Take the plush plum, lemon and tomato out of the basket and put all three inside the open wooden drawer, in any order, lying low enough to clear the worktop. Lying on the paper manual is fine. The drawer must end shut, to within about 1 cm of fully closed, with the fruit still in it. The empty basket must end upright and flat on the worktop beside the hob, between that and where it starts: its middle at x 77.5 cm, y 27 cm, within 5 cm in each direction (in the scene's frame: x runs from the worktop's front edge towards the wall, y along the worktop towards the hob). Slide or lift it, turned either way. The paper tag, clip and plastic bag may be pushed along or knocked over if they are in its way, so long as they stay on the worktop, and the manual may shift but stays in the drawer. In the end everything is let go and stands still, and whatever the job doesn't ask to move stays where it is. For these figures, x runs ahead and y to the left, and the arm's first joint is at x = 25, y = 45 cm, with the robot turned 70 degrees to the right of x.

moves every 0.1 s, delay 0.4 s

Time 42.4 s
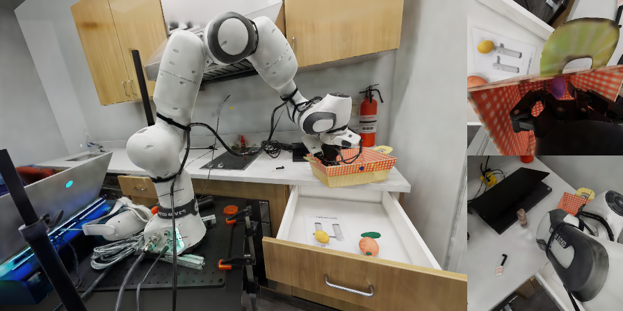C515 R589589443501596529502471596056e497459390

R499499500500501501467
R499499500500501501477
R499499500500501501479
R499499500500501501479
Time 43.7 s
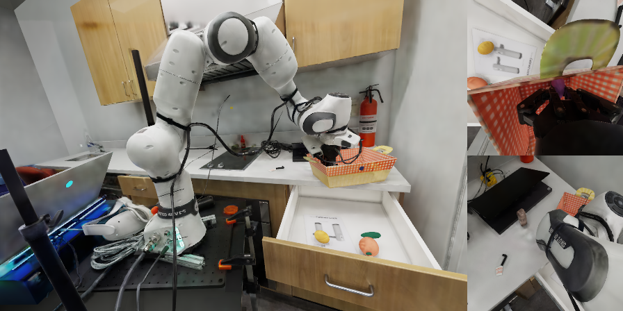C515 R589589443501596529502471596021e497459390

R498428489500499499490
R495420489499499498490
R491424483499498498490
R487431477499498499490
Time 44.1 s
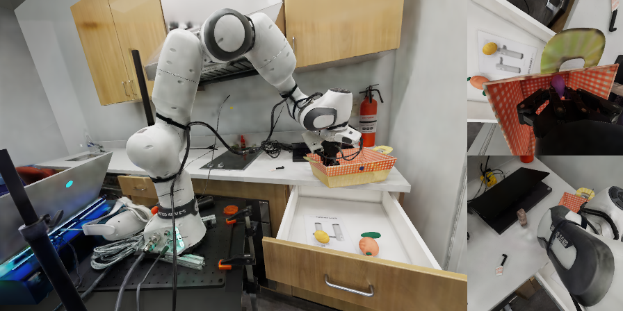C515 R589584442500596528502472596021e494456389

R486452468499497499490
R485470462499497499490
R486485461500496499490
R485496459500496499490
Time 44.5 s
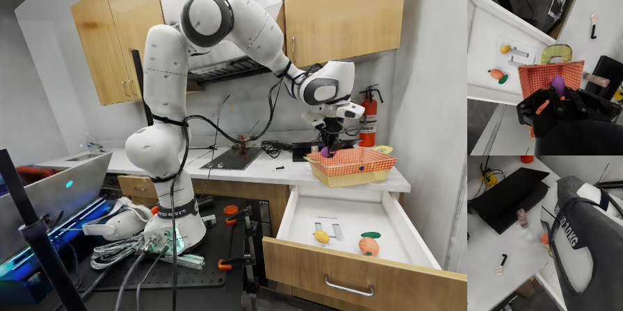C515 R588561436501597525500475597021e483449389

R485501458501496498490
R485503460501496498490
R485508460501496498490
R486513461501496498490
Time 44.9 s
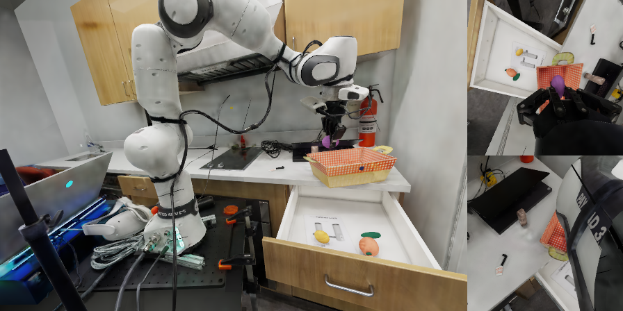C515 R585550424501598521499479598021e473444389

R487515464501496498490
R490522466500496497490
R492528469500496496490
R494531471500496495490
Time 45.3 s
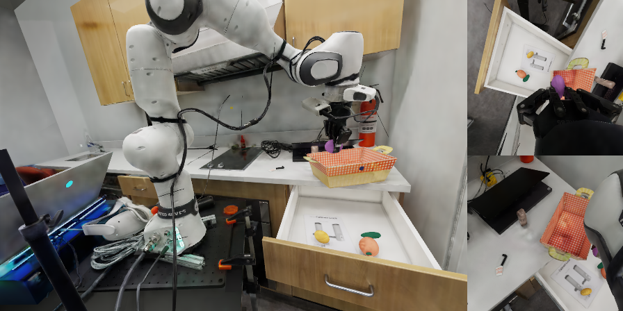C515 R581552410501598519497481598021e469442388

R496537474499495496490
R498541476499495496490
R501543478498495496490
R503547480498495496490
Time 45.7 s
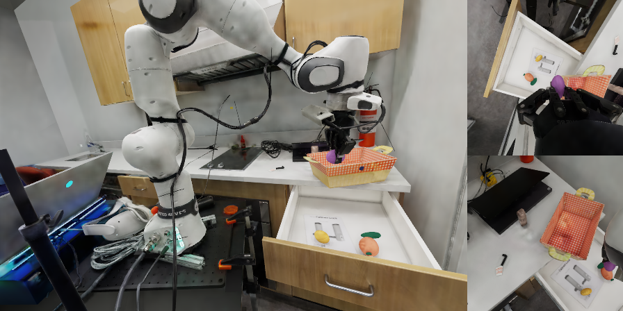C515 R577558399500598518495482598021e468442386

R503549481498495496490
R504549482498495496490
R504550483498495497490
R505551483498495497490
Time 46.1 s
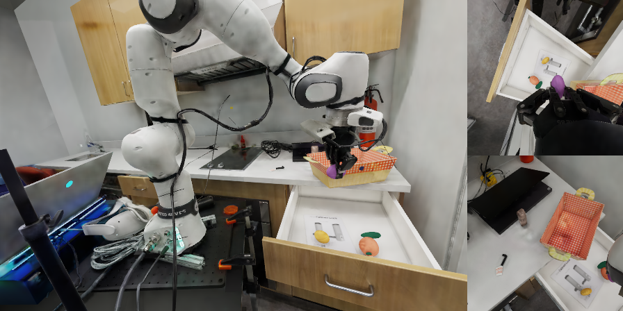C515 R574568392501599517493484598021e470443384

R505550484498495497490
R505551484498495496490
R505552484498495496490
R505551484498495497490
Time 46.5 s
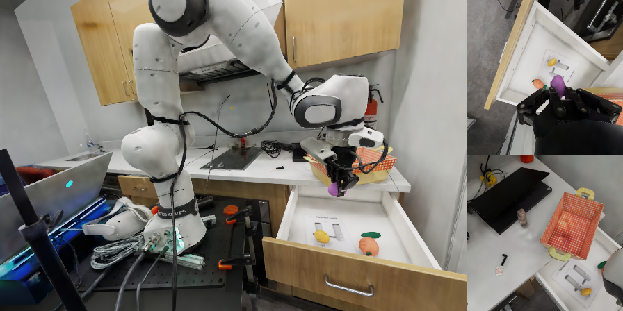C515 R573581387501599514491486599021e477446381

R504551484498495497490
R505552484497495497490
R506550485497496497490
R507549488498496497490
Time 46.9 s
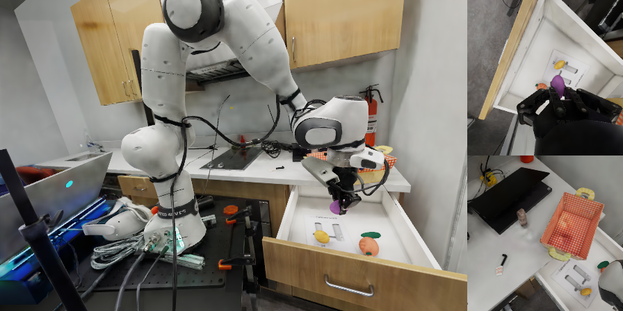C515 R572595383502599513489488599021e485451378

R509545491499496497490
R510540493499496497490
R511529495499496497490
R511525496499496497490
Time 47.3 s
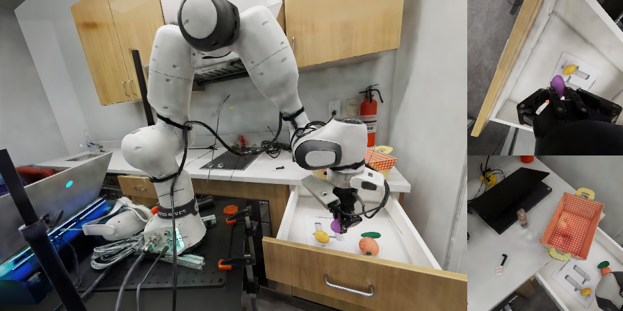C515 R570608378502599510487490599021e493456375

R511522498499496497490
R510521498499497497490
R510521498499497497490
R509520498499497497490
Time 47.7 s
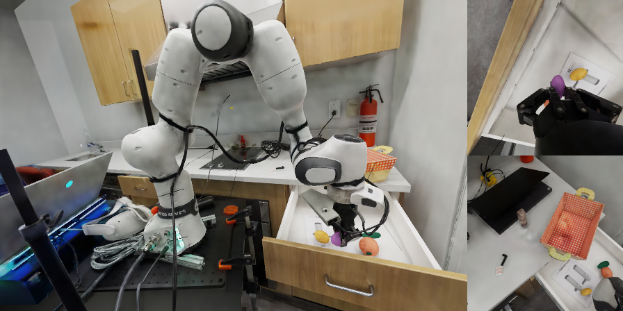C515 R570618376502599510486490599021e499462372

R509518498499497497490
R509517498499497497490
R509517498499497497490
R509516498499497497490
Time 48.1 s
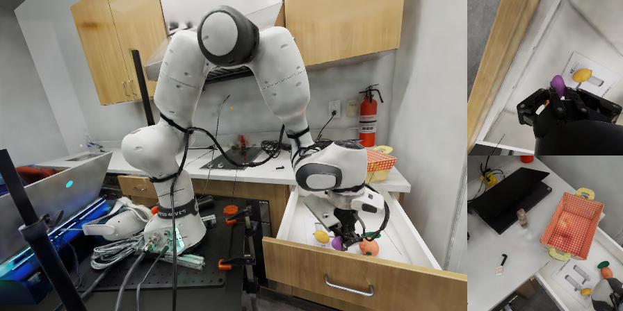C515 R570622376502599510486490599021e501465372

R508514498499496497490
R508511498499496498490
R508509498499497498490
R508507498498497498490
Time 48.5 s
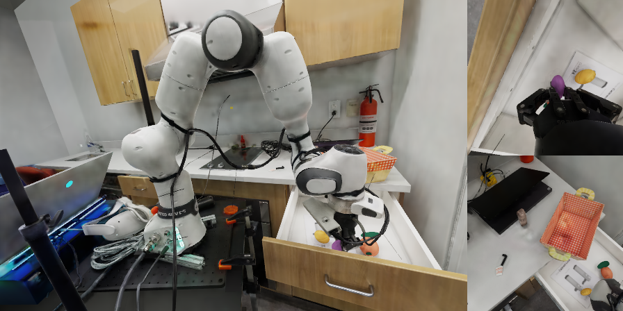C515 R571625376502599510486490599021e503467371

R507507498499497498490
R507507499499497498490
R506507499499497498490
R504506499
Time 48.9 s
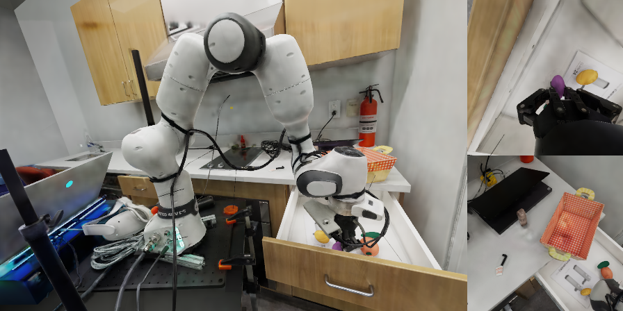C515 R571626376503599510486490599021e504468371

R502504499
hold
hold
R500498500
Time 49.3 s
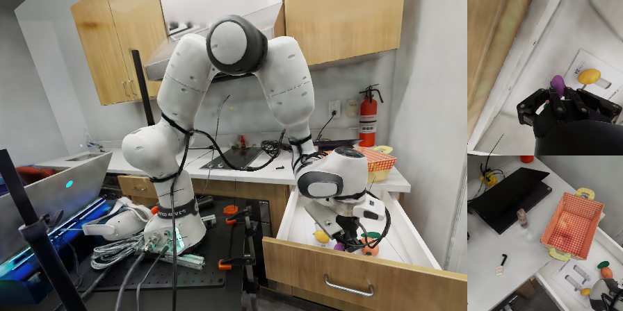C515 R572627376503600509484491598021e505469371

R500498500
R499498500
R499498500
R499498500
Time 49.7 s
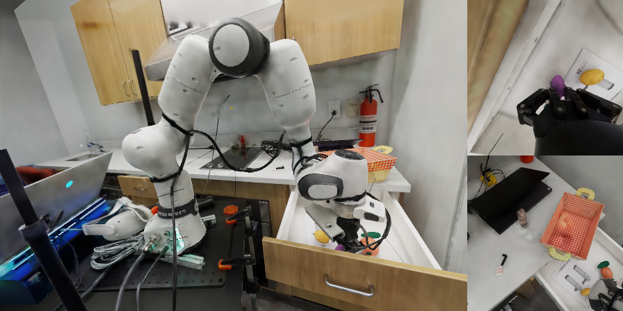C515 R573629376504600509483492598021e506470372

R499498500
R499498500
R499498500
R498489499500501500533
R498480498500501500533
R496458495501500500533
R491439493503500500524
R485424490507498500515
R480415488511496499505
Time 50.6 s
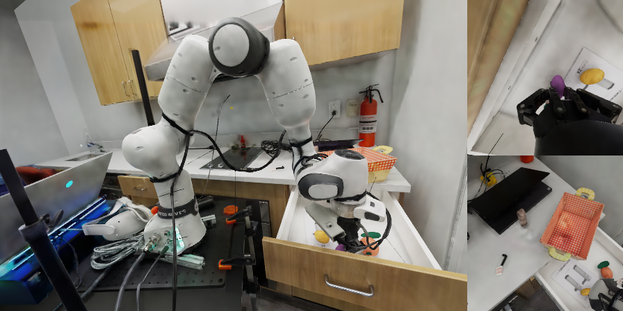C515 R573628375505600509483492598026e505469371

R474419479514495498460
R469426473515494497460
R467447468514494497460
R467466467514494497460
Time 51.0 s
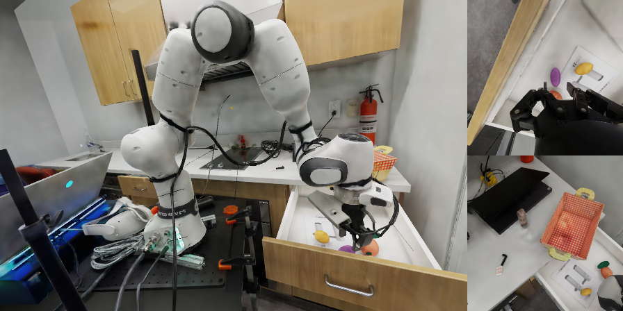C515 R575613373506599512481490598054e497461370

R470480470513494498469
R473490471513495498479
R477495471512496497490
R481496470512496497500
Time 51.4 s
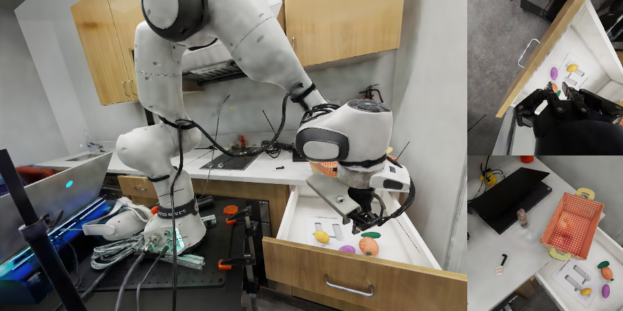C515 R569593362508597525475478594026e480450366

R484499468512496496500
R486503466513496496500
R488507466514497496500
R492518469515496495500
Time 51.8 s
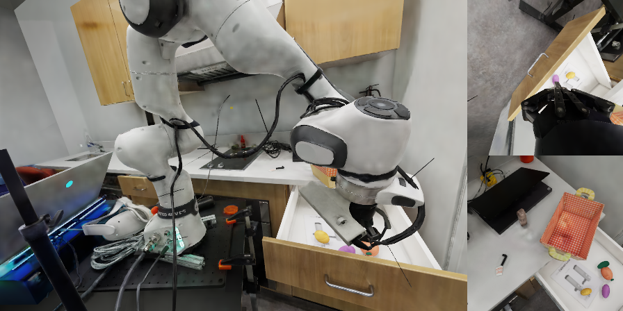C515 R559590350508594534470469590000e474449363

R495527472516496495500
R498533476516496495500
R502541484515496495500
R506546490515496495500
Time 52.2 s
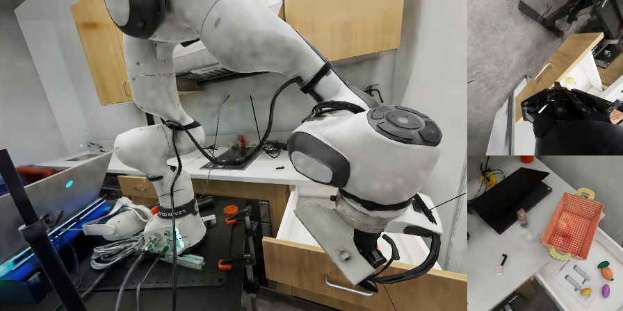C515 R552591338507590542465462586001e473451356

R508548496514496495500
R509550499513497496500
R510550500513497496500
R509550500512496496500
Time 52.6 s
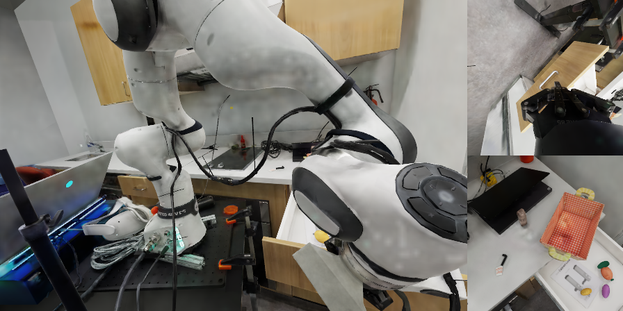C515 R547600330508584553460454579001e475459345

R512548506512496496500
R515546512512496496500
R515538514510497496500
R520522524507498497500
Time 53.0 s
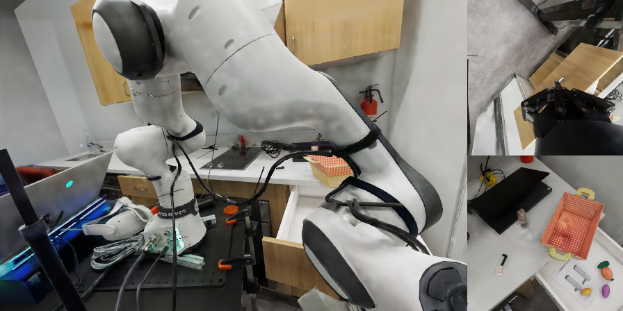C515 R547614330508578562456447573001e479471334

R524506533505499498500
R522497528503499498500
R524492530
R523491533
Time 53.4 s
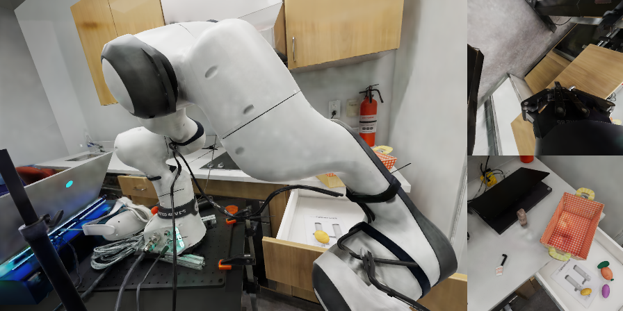C515 R549627333508572569453442566001e483483327

R524493540501503500500
R524494546501504500500
R525492551502504500500
R526491556503504501500
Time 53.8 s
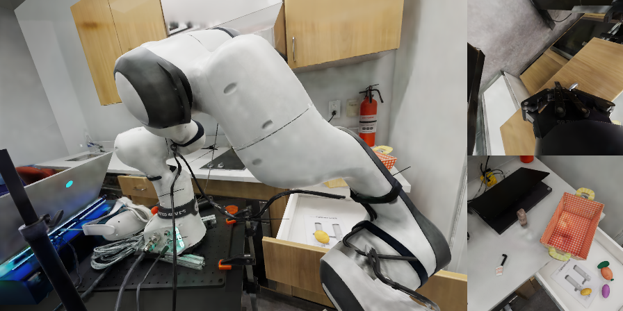C515 R554628342506570571449441563001e486486327

R526490556503504501500
R526491555502504501500
R526491555502504501500
R526491555503504500500
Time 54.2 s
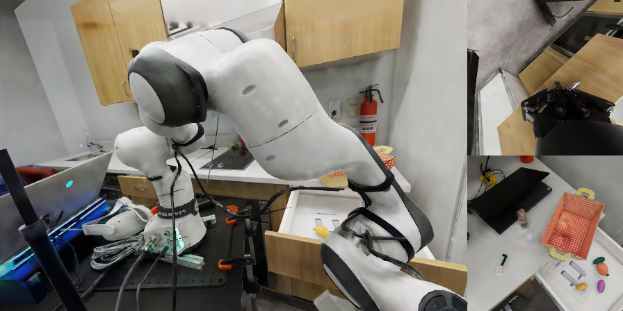C515 R559629351507571570449442563001e489486330

R526491554503504500500
R526491555503504501500
R526491555503504501500
R526491555503504501500
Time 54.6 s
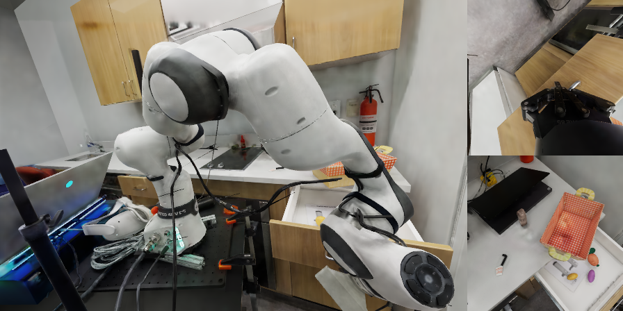C515 R565629365506572570449443564001e493485334

R526491556504504501500
R526491556504504501500
R526492556504504501500
R527492555504504501500
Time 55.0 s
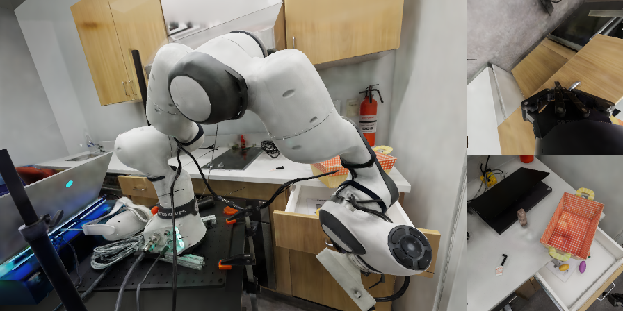C515 R571628378506572569449443564000e497486338

R528493556504504501500
R529493555504504501500
R530494555504504501500
R530494556504504501500
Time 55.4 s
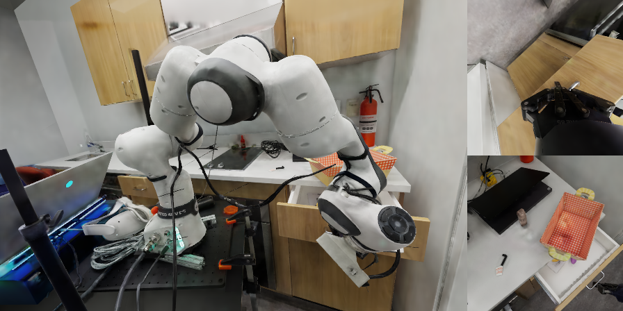C515 R576628392506572569449443564000e502487342

R530494556504504501500
R530494556504504501500
R529494553504504501500
R527494548504504501500
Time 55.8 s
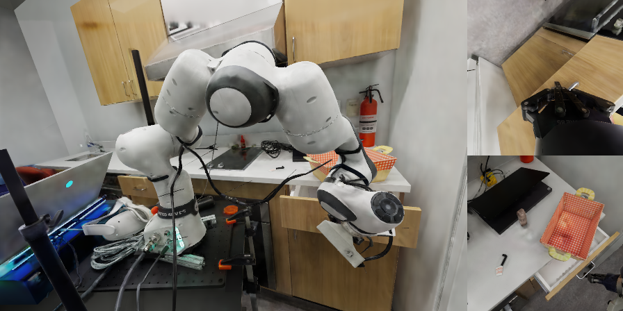C515 R582628405506572569448443564000e506489347

R521494536504505501500
R519495530504505501500
R517495526504505501500
R517496523504505501500
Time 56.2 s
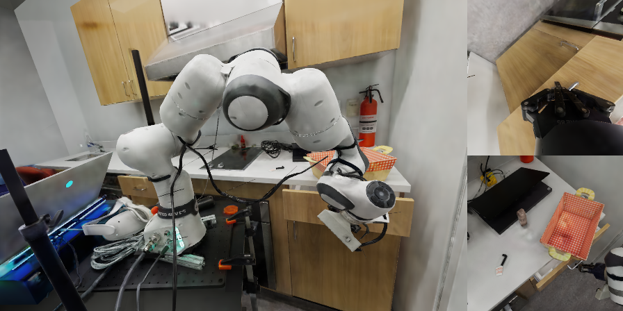C515 R588628418506572569448443564000e511492353

R516496522504505501500
R516496521503505501500
R516496520503505501500
R516496520503505501500
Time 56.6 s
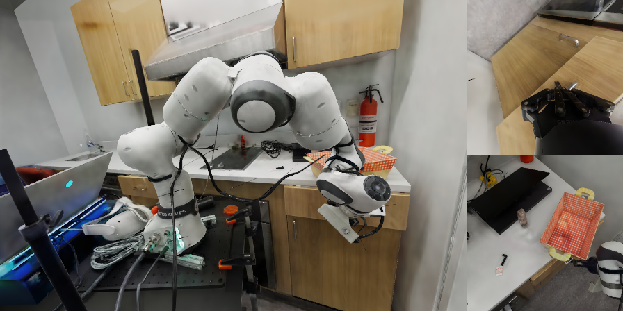C515 R591627425506572569448443564001e513493356

R515496517503505501500
R515496517503505501500
R515496517503505501500
R514496515503505501500
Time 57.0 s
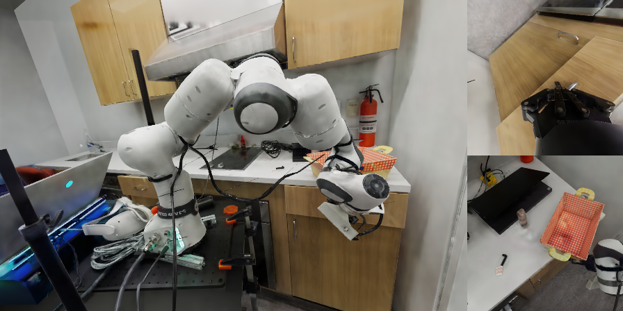C515 R592627429506572569448443563001e514494358

R513496514503505501500
R512496512503505501500
R512496511503505501500
R510496509503504501500
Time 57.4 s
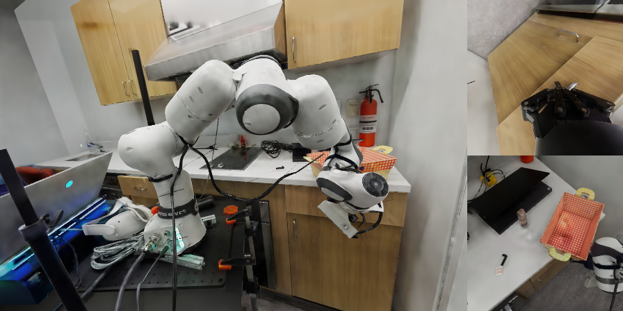C515 R593627431506572570448443563001e515495359

R508496506502503500500
R506496505
R505495505
R504495505
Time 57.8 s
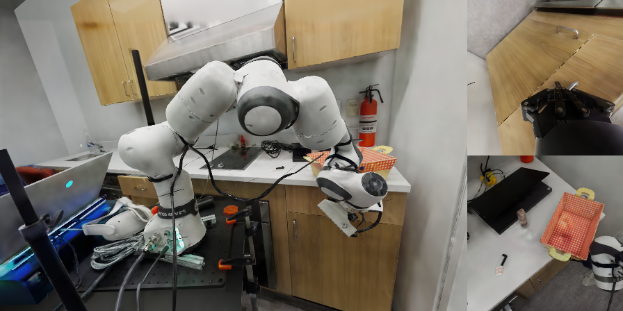C515 R594627432507571570450442564000e516496360

R503495504
R503494504
R503494504
R503494504
